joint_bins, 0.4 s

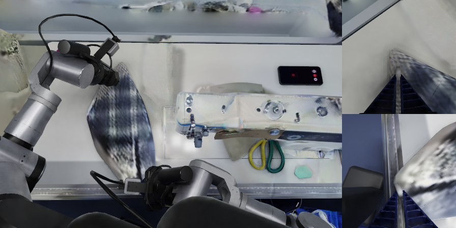R joints -42 -19 72 -102 -47 62 -115, 149 132 19, -18 54 -82, 95 30 -1, 12. L joints -23 42 -7 -75 49 59 104, 478 357 27, 48 -14 -86, -28 -96 0, 9. Camera 134 54 927, 29 7 -95, 34 -94 3

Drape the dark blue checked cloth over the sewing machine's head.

118 124 113 95 118 155 147 0 156 139 137 53 103 148 88 0
